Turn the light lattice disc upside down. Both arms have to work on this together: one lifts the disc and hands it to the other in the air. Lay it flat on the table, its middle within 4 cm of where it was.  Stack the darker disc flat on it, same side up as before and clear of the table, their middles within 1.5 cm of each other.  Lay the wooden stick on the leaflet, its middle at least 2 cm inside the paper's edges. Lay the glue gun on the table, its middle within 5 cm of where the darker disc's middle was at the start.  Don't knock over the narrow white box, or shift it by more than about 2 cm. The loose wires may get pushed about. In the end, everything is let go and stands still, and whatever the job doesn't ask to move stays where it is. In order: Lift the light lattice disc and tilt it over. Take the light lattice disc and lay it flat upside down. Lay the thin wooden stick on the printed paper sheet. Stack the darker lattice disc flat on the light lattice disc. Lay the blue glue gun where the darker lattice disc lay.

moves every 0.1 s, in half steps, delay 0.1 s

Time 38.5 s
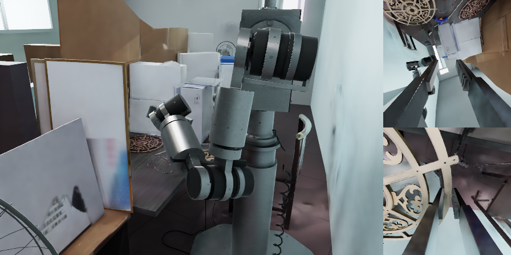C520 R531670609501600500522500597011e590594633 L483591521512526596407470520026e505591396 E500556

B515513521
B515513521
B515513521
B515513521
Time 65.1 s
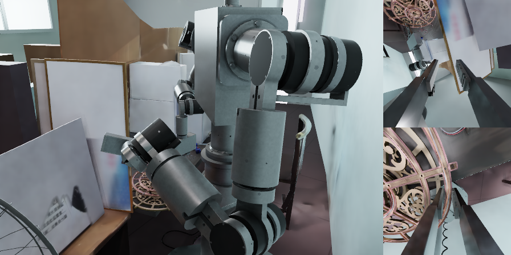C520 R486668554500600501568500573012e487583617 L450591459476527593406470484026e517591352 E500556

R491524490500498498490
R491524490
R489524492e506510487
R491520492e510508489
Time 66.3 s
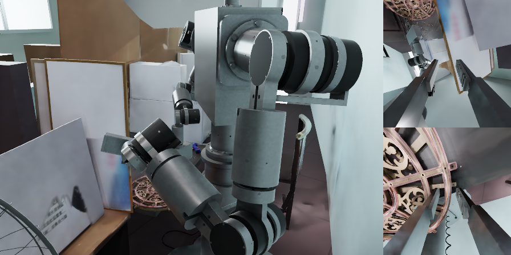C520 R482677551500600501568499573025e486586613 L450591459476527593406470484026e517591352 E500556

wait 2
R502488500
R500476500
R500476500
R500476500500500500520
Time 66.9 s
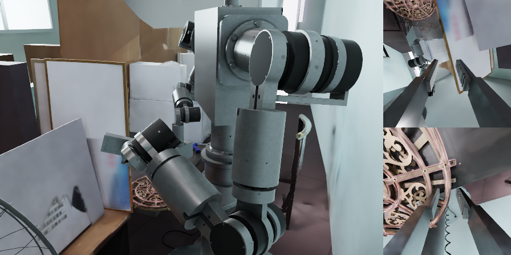C520 R483674550501600500567499574025e486586613 L450591459476527593406470484026e517591352 E500556

R500474500500500500520
R498474502500500500505
R498474502
R500484500e512504500
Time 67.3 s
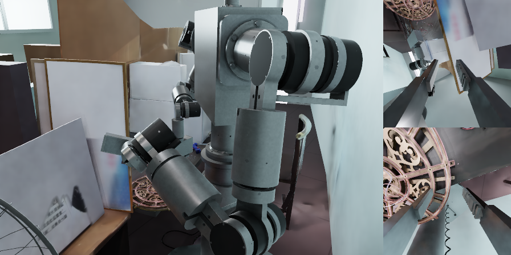C520 R483667550501600500567499574045e486585614 L450591459476527593406470484026e517591352 E500556

Re514506498
hold
hold
hold
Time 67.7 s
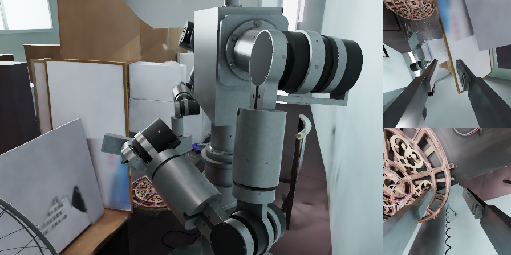C520 R482667551500600500568499574045e487584616 L450591459476527593406470484026e517591352 E500556

R500504512502502500500e501498506
R500514547507508505500e506488525
R501522591512516510500e514476549
R506526629518522515500e520462570
R515522659519524518500e527448582
R526510677520524516500e529432590
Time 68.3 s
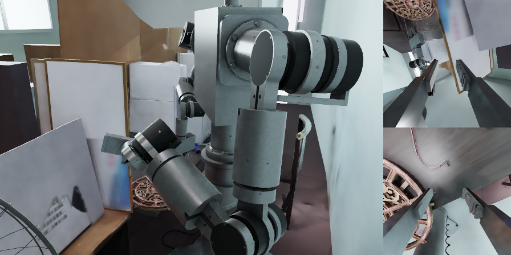C520 R483671573492599511577499564046e490579625 L451591459475527593406470484026e517591351 E500556

R541496684518522513500e531420589
R552482679516518513500e530410582
R561470667515516509500e527408570
R564462645511514504500e523412557
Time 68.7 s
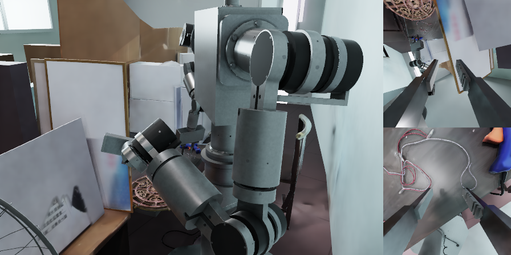C520 R492670610485596525587501550046e496562643 L451591459475527593406470484026e517591351 E500556

R559460616508512503500e519422542
R548464587506510501500e513438529
R528478547504506499500e507464515
R511492516e503488505
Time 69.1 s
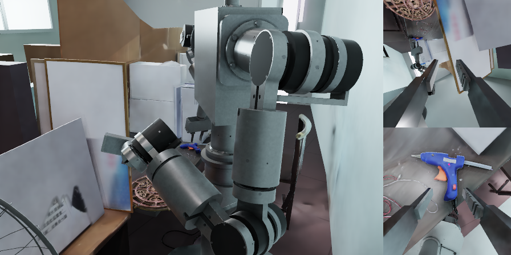C520 R504662632486594531591500542046e500547652 L450591459476527593406470484026e517591351 E500556

R501498504
hold
hold
hold
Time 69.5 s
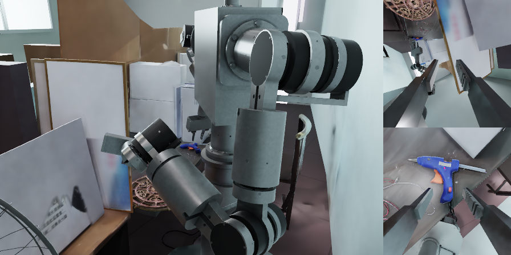C520 R505662633486594532591499542046e500546652 L450591459476527593406470484026e517591351 E500556

R503512496
R503524494
R503526494500502502500
R505526493
R505526493
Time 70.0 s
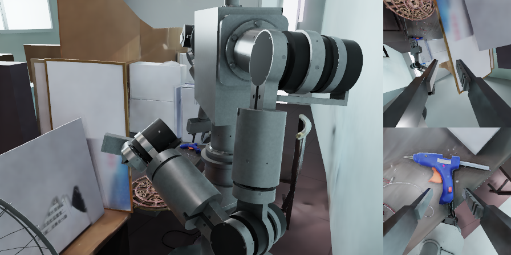C520 R505666633486594532591500540046e500550651 L450591459476527593406470484026e517591351 E500556

R503526494
R503526494500502500500
R503516496
R498516502
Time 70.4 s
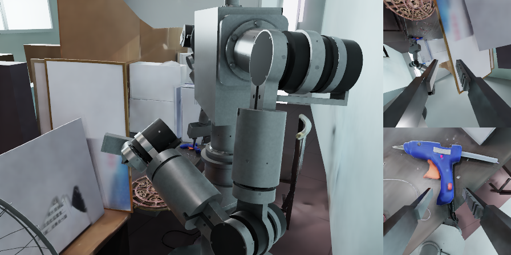C520 R506671632486594532592500540046e500555648 L450591459476527593406470484026e517591351 E500556

R497522508
R496524510e509508497
R496524510e509508495
R499518506
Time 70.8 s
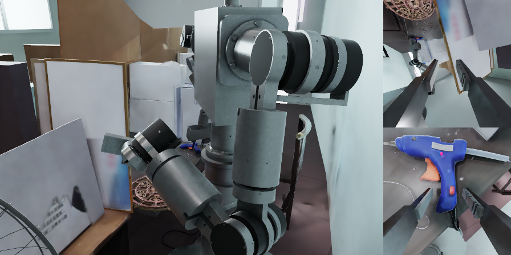C520 R505676634485593532592501540046e500556647 L450591459476527593406470484026e517591351 E500556

R500510502
R500508500
R500506500500500500460
R500502500500500500460
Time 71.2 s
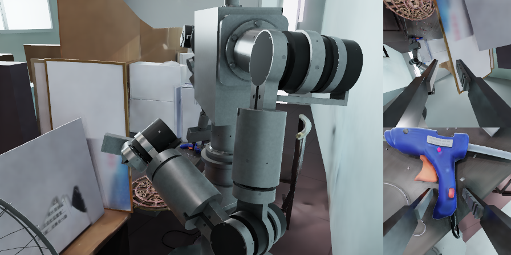C520 R505678634486594532592500540037e500558647 L450591459476527593406470484026e517591351 E500556

R500500500500500500473
R500500500500500500473
R500500500500500500473
R501488496
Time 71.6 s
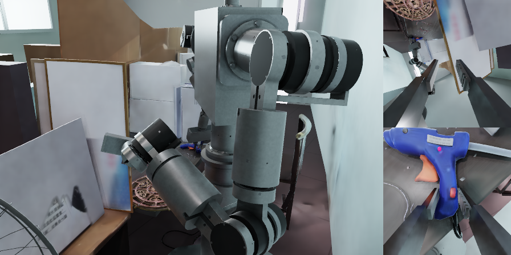C520 R505678634486594532592500540027e500558647 L450591459476527593406470484026e517591351 E500556

R497476491
R496484497
R497486495
R496478489
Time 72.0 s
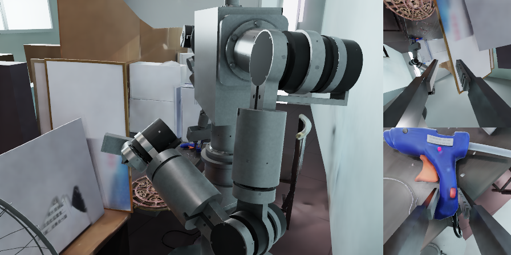C520 R506676632486594532592500540027e500557647 L450591459476527593406470484026e517591351 E500556

R496476487
R494478489
R494478489
R496480489
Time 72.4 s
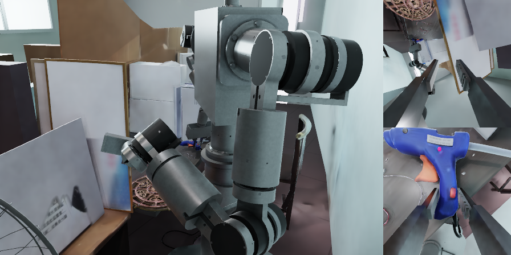C520 R505671629486594532592500540027e500555648 L450591459476527593406470484026e517591351 E500556

R496480489
R494478489
R494476487
R494476487
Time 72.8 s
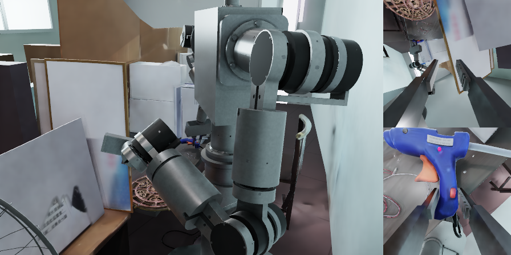C520 R503666626486594532592500540027e500554649 L450591459476527593406470484026e517591351 E500556

R494476489e513490506
R495480491e515492505
R499490496
hold
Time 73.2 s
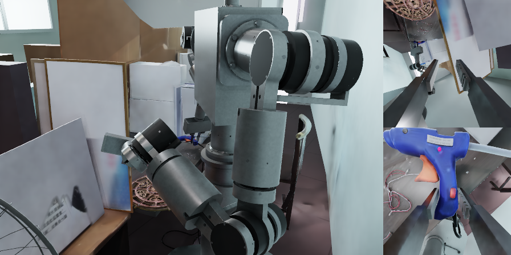C520 R501662624486594532592501540027e502552650 L450591459476527593406470484026e517591351 E500556

hold
hold
hold
R489504504e498502500
R457514517507498505490e495508495
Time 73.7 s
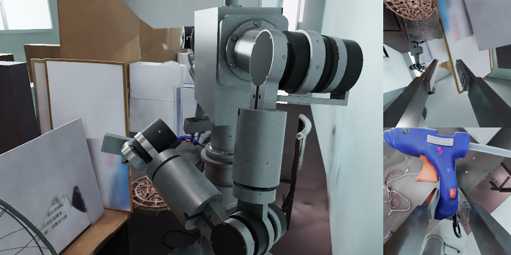C520 R501662624486594532592500540027e502552650 L450591459476527593406470484026e517591351 E500556

R413522532514496511490e491520490
R376524546518498513490e486524485
R350518560522502514490e481526483
R336508568522510512490e477532478
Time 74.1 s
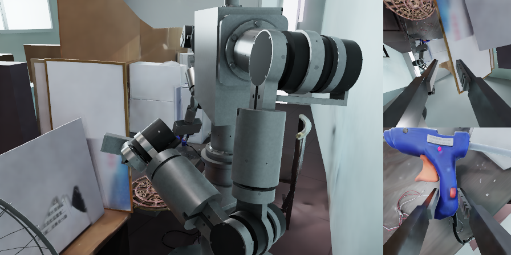C520 R481666634479588543591502542027e500555648 L450591459476527593406470484026e517591352 E500556

R335498574519520509490e474534475
R348490572513526506490e472534473
R373488566504534503490e470534471
R400490552492538501490e470532471
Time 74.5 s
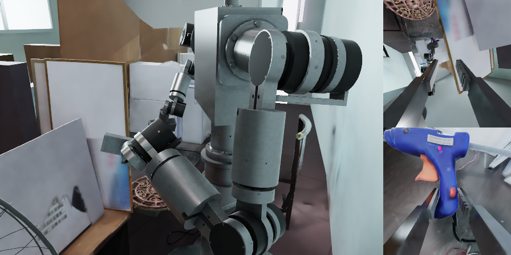C520 R447665650482580557596502528027e494563642 L450591459476527593406470484026e517591352 E500556

R428498530482538497490e472530471
R451506514474536496490e472526471
R468514497470530497490e476522474
R478518484472524497490e480518476
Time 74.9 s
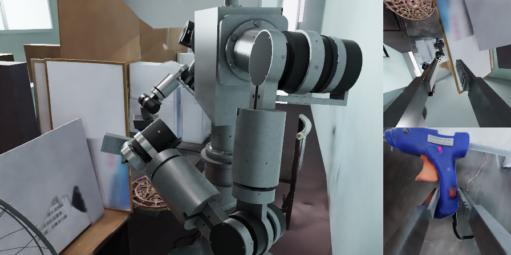C520 R433665657499588548600500502027e488569636 L450591459476527593406470484026e517591352 E500556

R485514481478518498490e483512481
R492508486486510500490e491506490
R497504493494504501490e498502498
hold
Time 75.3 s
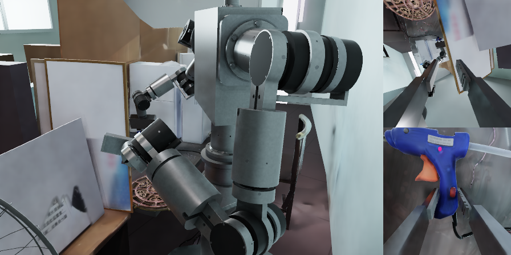C520 R430668654504594535600499491027e485571633 L450591459476527593406470484026e517591352 E500556

hold
hold
hold
R498512500
R498522500
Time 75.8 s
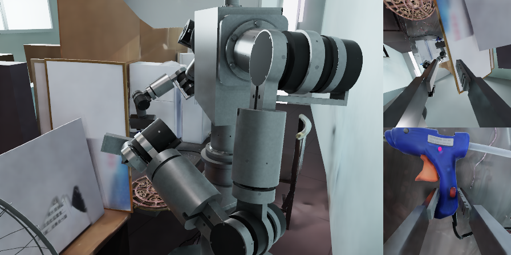C520 R430668654504594535600499490027e485572633 L450591459476527593406470484026e517591352 E500556

R498526498
R498528498
R498526500
R498514500
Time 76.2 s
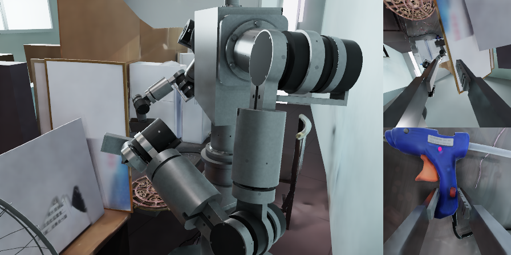C520 R430674654504594535599499490027e484574630 L450591459476527593406470484026e517591352 E500556

R498508498
R498512498
R500512500
R500508500
